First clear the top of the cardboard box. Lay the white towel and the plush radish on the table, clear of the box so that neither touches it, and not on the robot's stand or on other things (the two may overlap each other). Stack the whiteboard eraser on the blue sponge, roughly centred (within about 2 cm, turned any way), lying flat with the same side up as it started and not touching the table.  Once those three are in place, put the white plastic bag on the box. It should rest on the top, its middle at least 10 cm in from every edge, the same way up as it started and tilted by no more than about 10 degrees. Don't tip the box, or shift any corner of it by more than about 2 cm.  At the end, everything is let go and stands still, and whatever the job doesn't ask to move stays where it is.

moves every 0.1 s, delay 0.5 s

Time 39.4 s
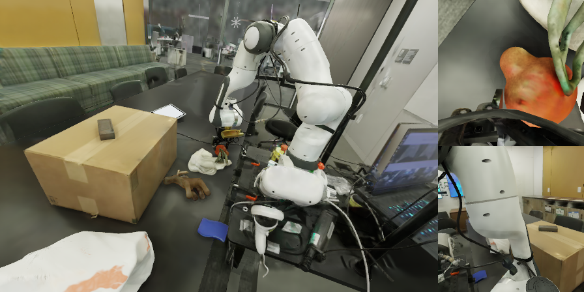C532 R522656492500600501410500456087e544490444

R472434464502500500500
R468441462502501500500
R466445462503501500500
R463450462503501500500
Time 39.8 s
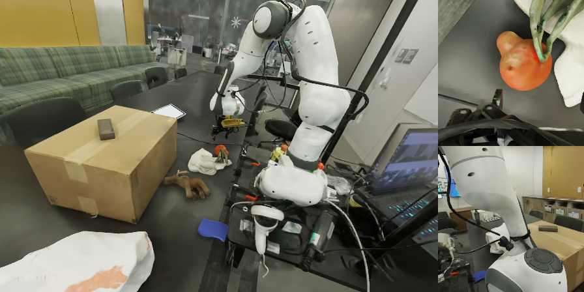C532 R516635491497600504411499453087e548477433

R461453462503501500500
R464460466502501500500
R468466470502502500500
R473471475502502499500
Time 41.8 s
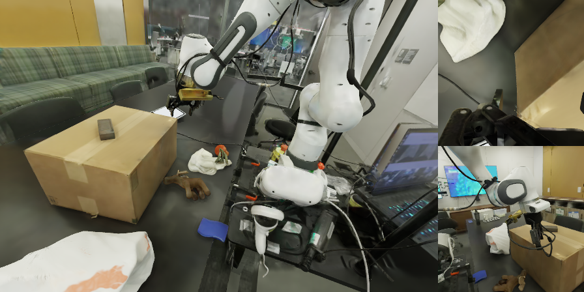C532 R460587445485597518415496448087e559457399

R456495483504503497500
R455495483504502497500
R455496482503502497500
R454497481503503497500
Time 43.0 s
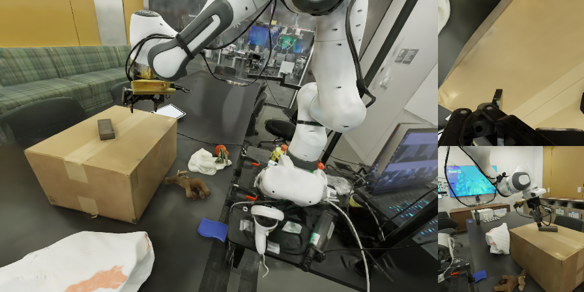C532 R425578420483596521417497445087e543465391

R460512483503504498500
R466513487503504498500
R471512490502504498500
R476510493502504498500
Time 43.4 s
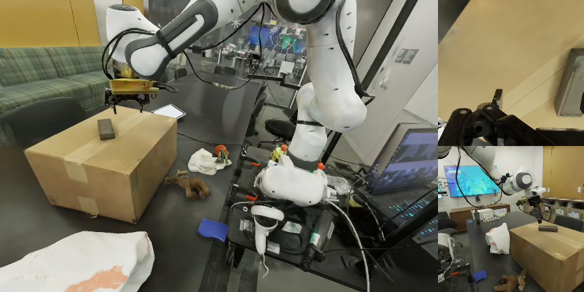C532 R414578412483596521417497444087e535472389

R480508495502504498500
R485508497502504498500
R488509498502504498500
R491510499502504498500
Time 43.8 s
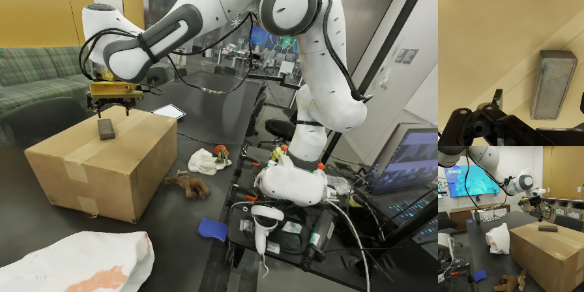C532 R404581406483596521417498444087e529479387

R492511499502504498500
R493511499502503498500
R494509499502503498500
R496506500502503498500
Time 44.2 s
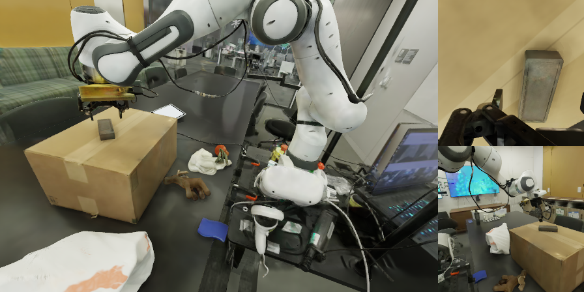C532 R400583404483596521417498444087e525483386

R497504501502504498500
R497503501502504498500
R498502502502504498500
R498502502502503498500
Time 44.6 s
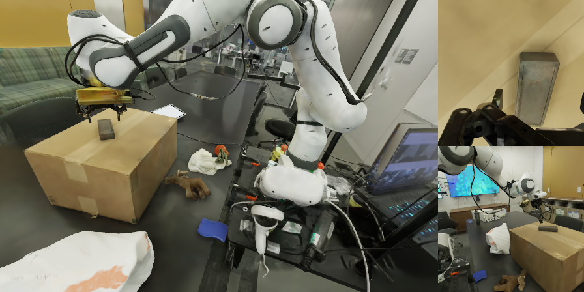C532 R399585403483596521417498444087e523485386

R498502502502503499500
R498502502
R499501502
R500500503
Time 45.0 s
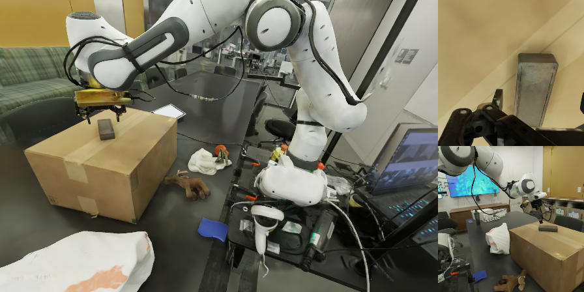C532 R398586403484596522416498445087e523486385

R500499504
R501498504
R501498503
hold
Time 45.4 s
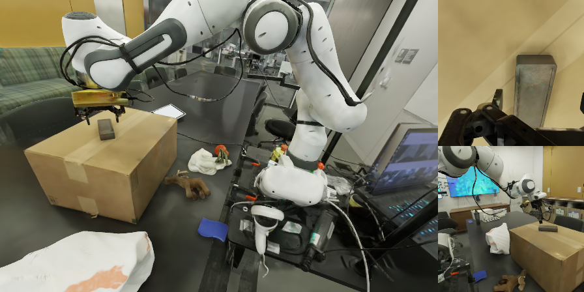C532 R398586403486596522415499447087e522488385

hold
hold
hold
hold
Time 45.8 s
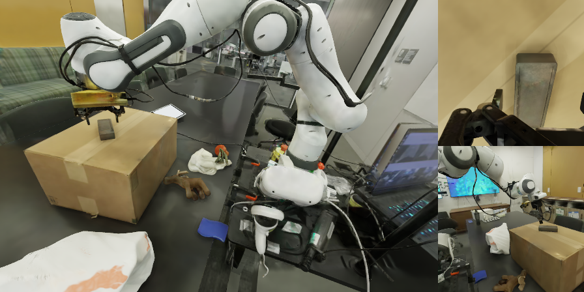C532 R397586404485596524415500447087e521488385

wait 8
R501509502
R500517503
R499522504
R496524505
R493523505
R491518504499499502500
R490516504
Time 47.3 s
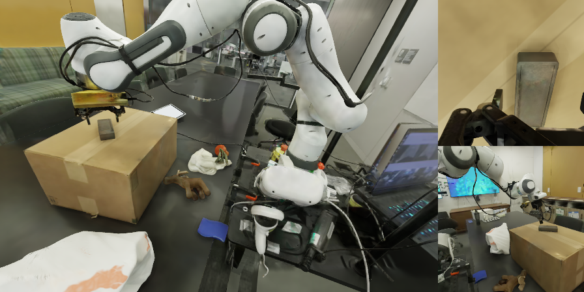C532 R398587404486596524415501447087e521488385

R490514504
R489514504
R489515504
R488516503
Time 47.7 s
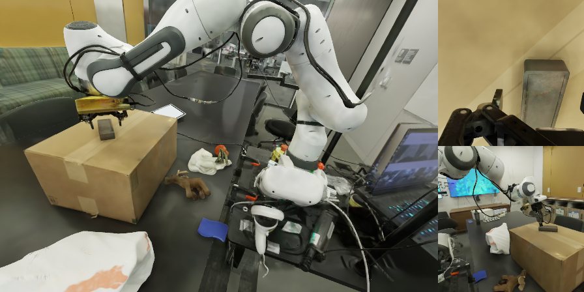C532 R399592405488596524415502447087e521490385

R488515502
R488512502499499502500
R488509501499499502500
R488506501498499503500
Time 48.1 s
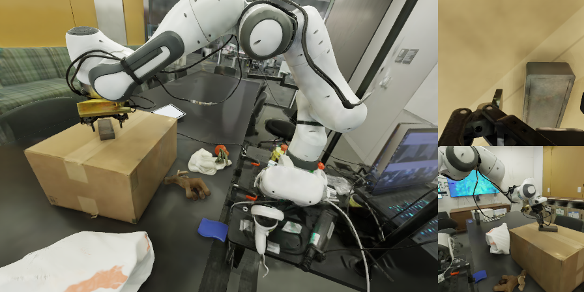C532 R399594406488596525415503448087e520491385

R488505501498499503500
R488506501498499503500
R490506500
R493506499
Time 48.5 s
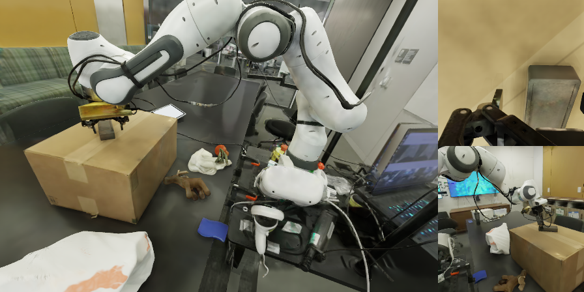C532 R400597406488596525415503448087e519492385

R495504497
R498501497
R499499497
R501498498
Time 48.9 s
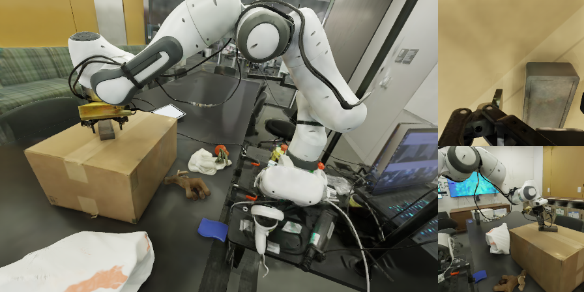C532 R398597407486596525415501447087e519493385

R502499499
R502499500
R503499500
R503499500
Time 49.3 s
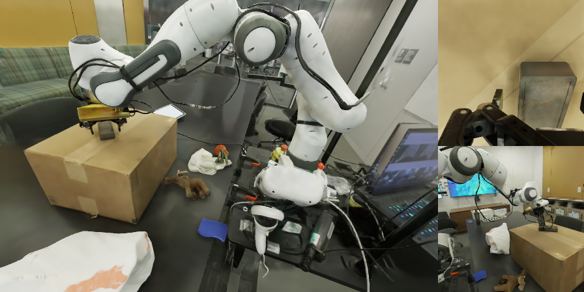C532 R396598406485596523415500447087e518494386

R503499500
R503499500
R503499500
R503499500
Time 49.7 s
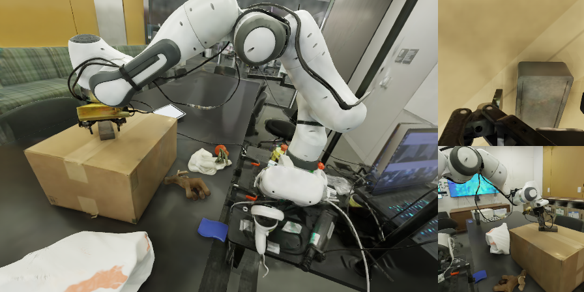C532 R396598406485596523415499447087e518494386

R503499500
R503499500
R503499500
R502499500
R502499500
R502499500
hold
R501499500500500499460
R501499500501500499460
R500500500501500499460
R500500500501500499460
R500500500501500500460
R499500500501500500460
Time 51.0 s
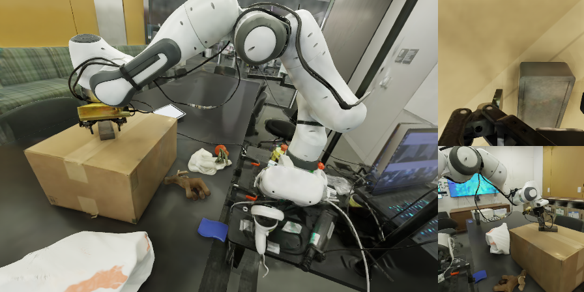C532 R396598406485596523415500447084e518494386

R499500500501500500460
R499500500501500500460
R507481496501501500460
R515462492
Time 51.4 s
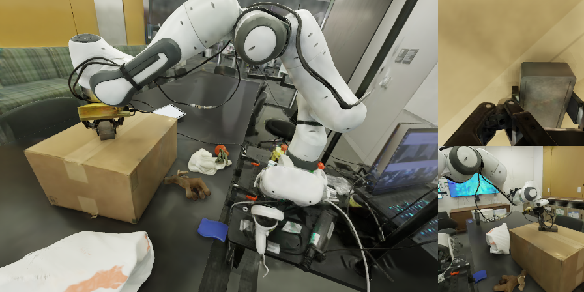C532 R397598406486596523415500447050e518494386

R528459487501506499490
R540463485502510498490
R548472484502513498490
R552484484503515498490
